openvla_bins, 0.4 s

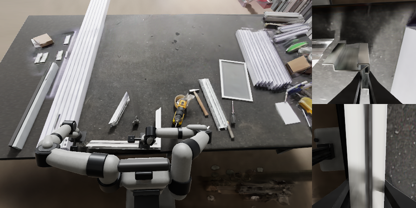R -92 276 1164, -27 49 83, 2 -86 51, 37. L -511 248 1171, -13 51 85, -99 -7 -11, 9. Camera 1194, 1 -52 -85

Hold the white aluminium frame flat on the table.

128 128 128 128 128 128 0 135 127 127 128 128 128 0
